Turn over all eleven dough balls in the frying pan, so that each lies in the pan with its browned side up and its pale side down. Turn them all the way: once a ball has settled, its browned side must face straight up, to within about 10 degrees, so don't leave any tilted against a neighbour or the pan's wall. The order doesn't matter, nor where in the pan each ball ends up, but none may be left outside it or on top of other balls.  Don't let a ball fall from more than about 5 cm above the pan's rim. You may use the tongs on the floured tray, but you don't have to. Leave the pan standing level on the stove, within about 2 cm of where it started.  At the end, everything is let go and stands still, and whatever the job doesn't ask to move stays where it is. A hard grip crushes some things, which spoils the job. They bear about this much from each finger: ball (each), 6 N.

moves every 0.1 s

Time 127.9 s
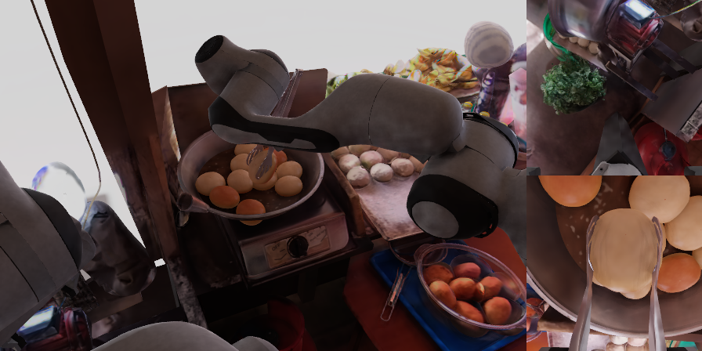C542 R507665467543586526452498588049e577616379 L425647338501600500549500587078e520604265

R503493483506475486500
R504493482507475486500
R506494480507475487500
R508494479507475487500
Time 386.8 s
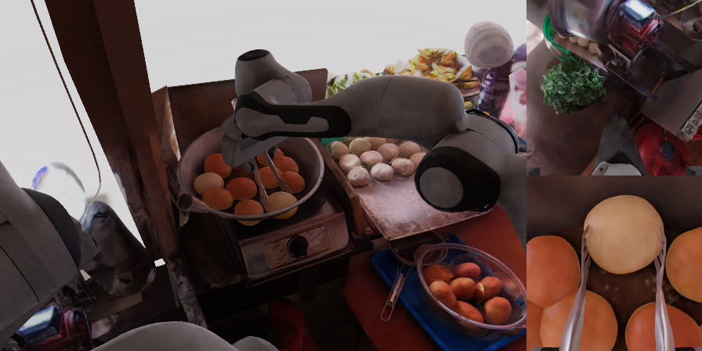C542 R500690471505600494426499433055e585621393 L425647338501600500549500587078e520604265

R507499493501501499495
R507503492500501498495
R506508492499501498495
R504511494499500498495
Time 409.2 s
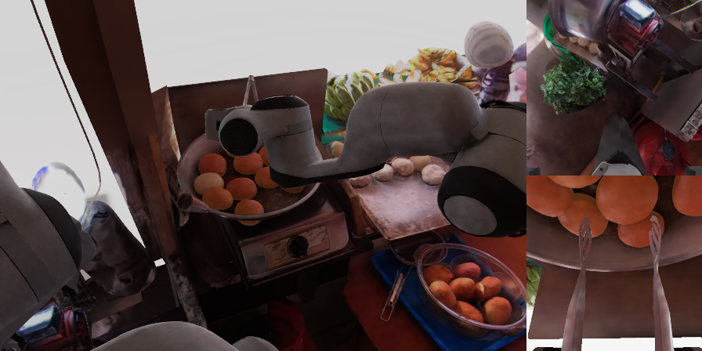C542 R494662481507550586400500508055e583605371 L425647338501600500549500587078e520604265

R493498503478516502500
R493503502479517503500
R496504504479517505500
R499504506480517506500
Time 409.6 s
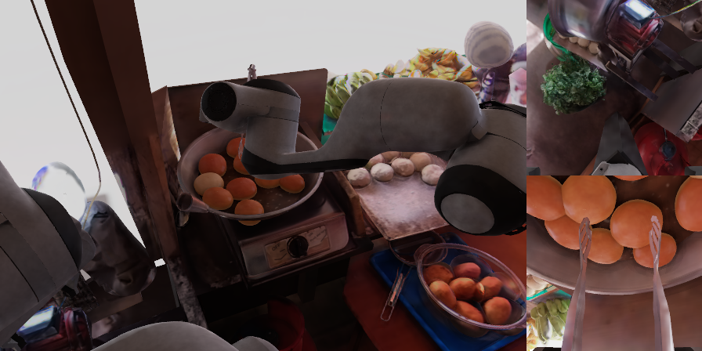C542 R496661478520567572404500527055e582607373 L425647338501600500549500587078e520604265

R501504507480517507500
R501504508479516508500
R502505506479516510500
R503505504480516511500
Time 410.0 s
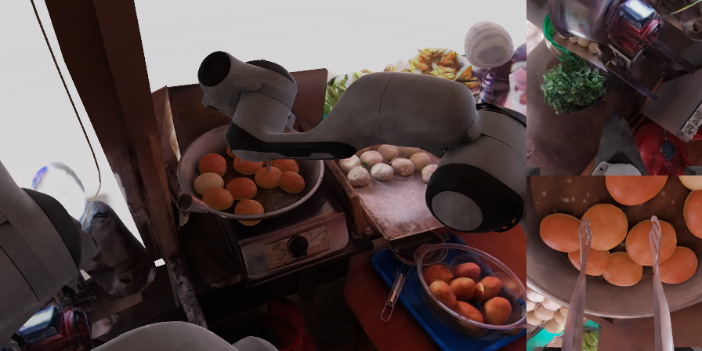C542 R500661477528580553411501546055e581610377 L425647338501600500549500587078e520604265

R503507504480516512500
R503507504481517513500
R502508503482518515500
R501509503483519516500
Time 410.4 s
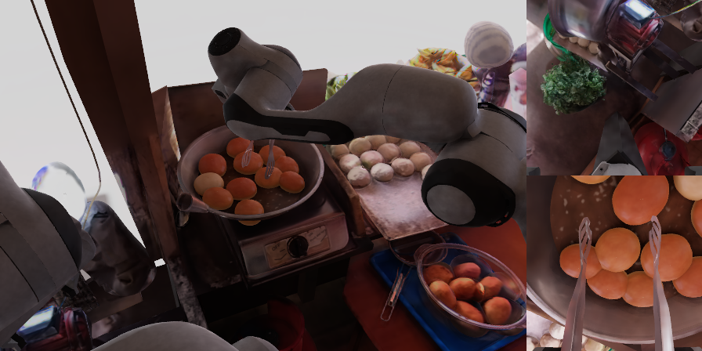C542 R504663475527591533421502561055e582612381 L425647338501600500549500587078e520604265

R499510503483519517500
R498511503484519518500
R495511503485519519500
R494511503485519520500
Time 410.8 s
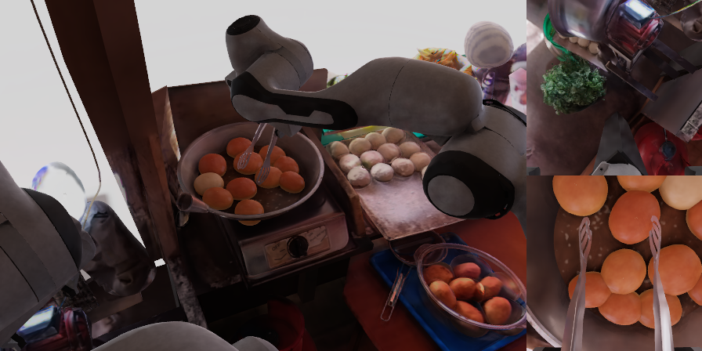C542 R506666474518597514435501576055e585613385 L425647338501600500549500587078e520604265

R492512502486519520500
R491512502487519521500
R488514503489519522500
R487514502489519522500
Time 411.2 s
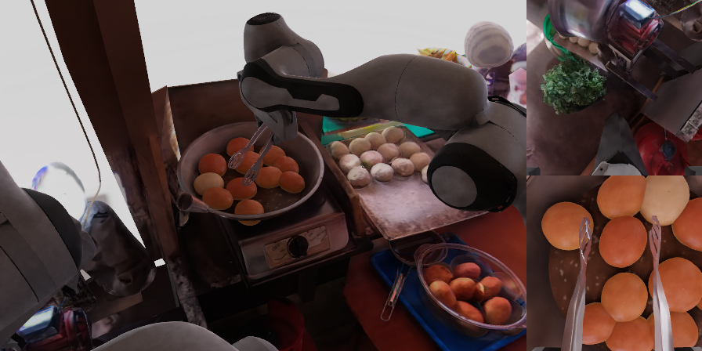C542 R505670474502600500451501587055e588613388 L425647338501600500549500587078e520604265

R487514499490519523500
R487513497491519523500
R484513500493517522500
R483511503494514519500
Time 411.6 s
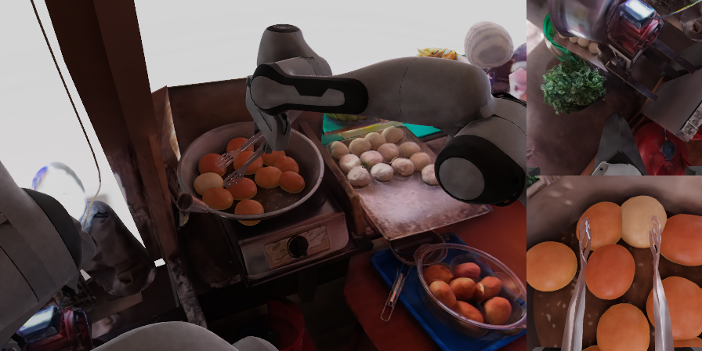C542 R500677473483598494467500594055e590611389 L425647338501600500549500587078e520604265

R483509506495511516500
R483507508496509514500
R485504510497507512500
R488505510498506512500
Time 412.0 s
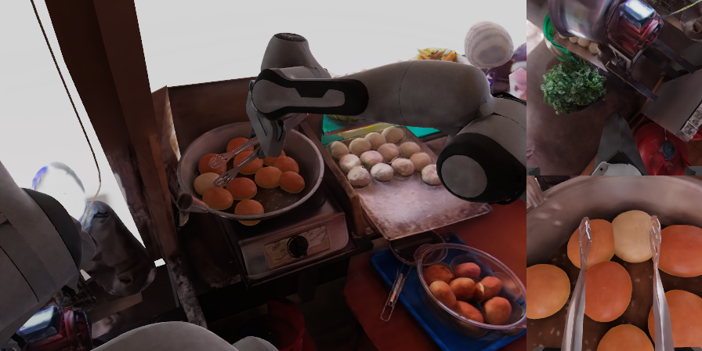C542 R497680473475596492474501597055e591611390 L425647338501600500549500587078e520604265

R490506510498505512500
R492507510498505512500
R494507510498504511500
R495507510498503511500
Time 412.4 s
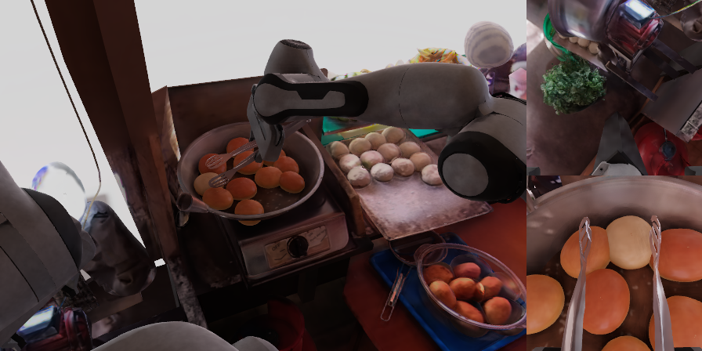C542 R496683473469595492478501598055e592611390 L425647338501600500549500587078e520604265

R495505510499502511500
R495502510500501510500
R496499510500500508500
R496497509500500507500
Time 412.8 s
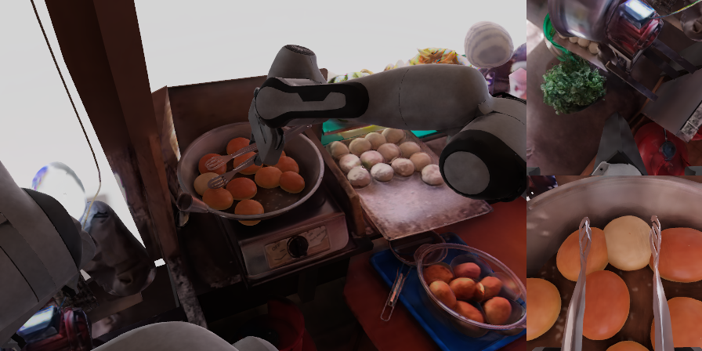C542 R496685473466594492480501598055e592611391 L425647338501600500549500587078e520604265

R496495509500500507500
R496495510500500507500
R497497509500500505500
R498499507500500503500
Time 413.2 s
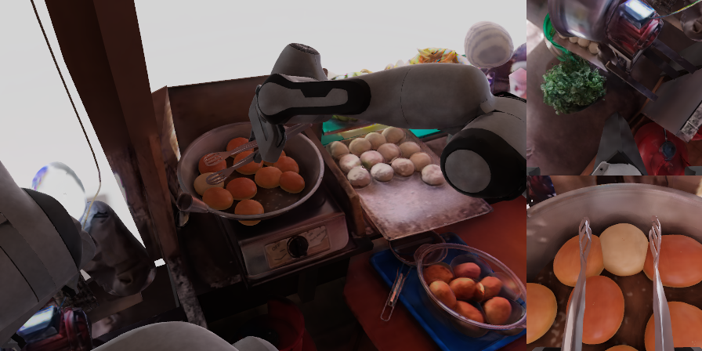C542 R496683474462592492480501598055e593611391 L425647338501600500549500587078e520604265

R497500504
R496501502
R496501501
R497501501
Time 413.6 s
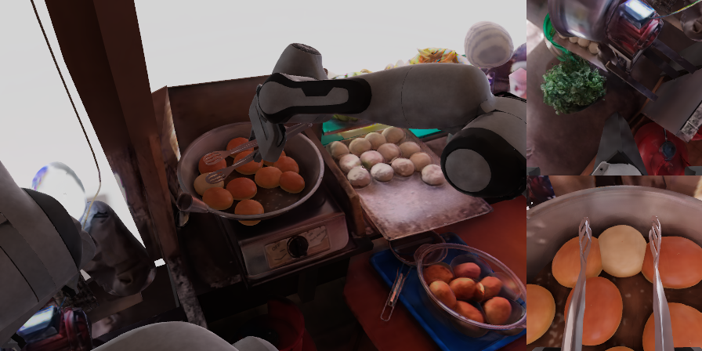C542 R495684475460591492480500598055e593611392 L425647338501600500549500587078e520604265

R498500502
R498500502
hold
hold
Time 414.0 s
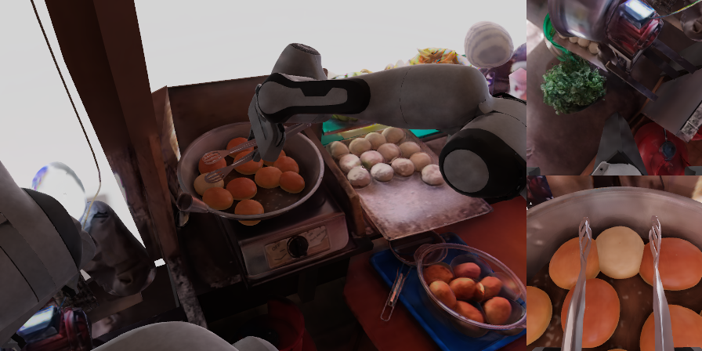C542 R495684475460591492480500598055e593612392 L425647338501600500549500587078e520604265

hold
hold
hold
R501484499501497495500
R501468499502495490500
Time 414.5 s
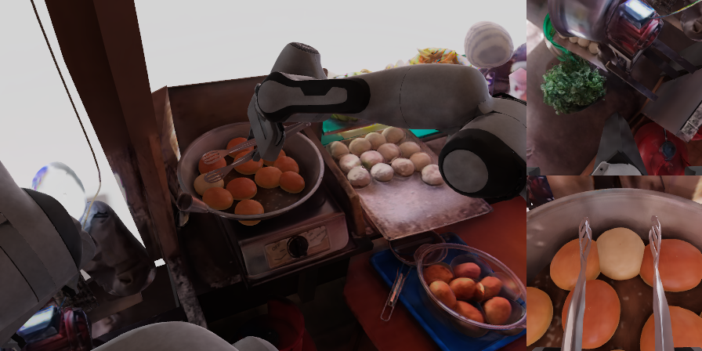C542 R494682475461592491479501598055e593612392 L425647338501600500549500587078e520604265

R509465495504489486500
R518469493506486483500
R521479493507482483500
R522486494508479483500
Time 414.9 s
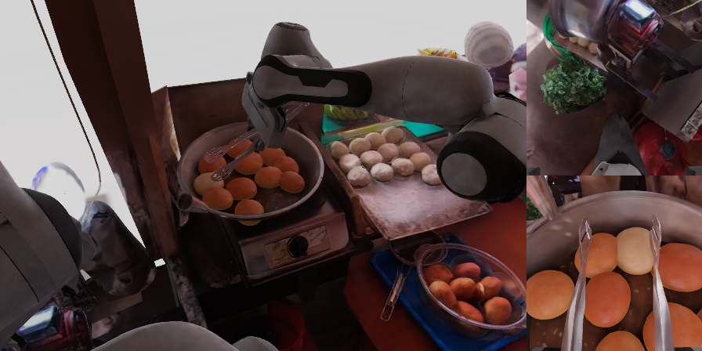C542 R496674473472595489466501594055e592612391 L425647338501600500549500587078e520604265

R518488497509478484500
R514487499509478484500
R509487500510477485500
R506488501510477485500
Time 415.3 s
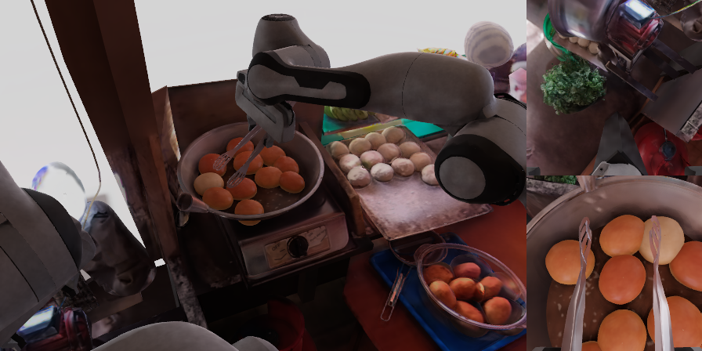C542 R499670471489599492443500582055e590612389 L425647338501600500549500587078e520604265

R501490503511477486500
R499492504512477486500
R496492504513477487500
R495492504513477488500
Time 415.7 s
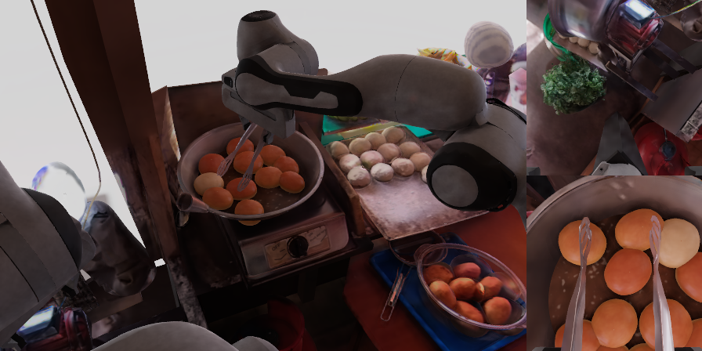C542 R498667470500600501425499566055e586614388 L425647338501600500549500587078e520604265

R493491503514478488500
R493490503514478489500
R490490504515478490500
R487490506515477491500
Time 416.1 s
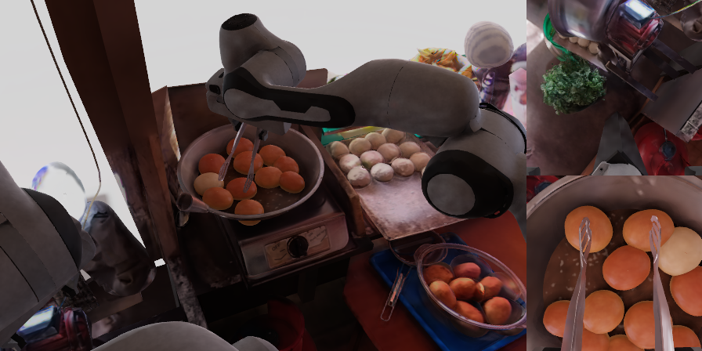C542 R494665469506599513411499546055e583615386 L425647338501600500549500587078e520604265

R485491507516477492500
R483492507517477493500
R482492507518477494500
R482493507518477494500
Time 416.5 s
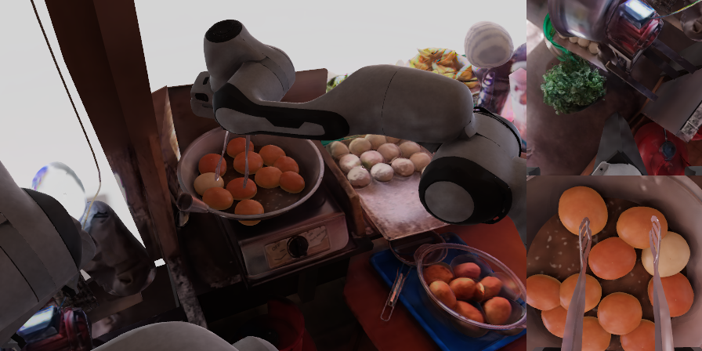C542 R487662469505596528403498524055e581615383 L425647338501600500549500587078e520604265

R483494506517477495500
R483495506517477495500
R484495506517477496500
R485495504517477497500
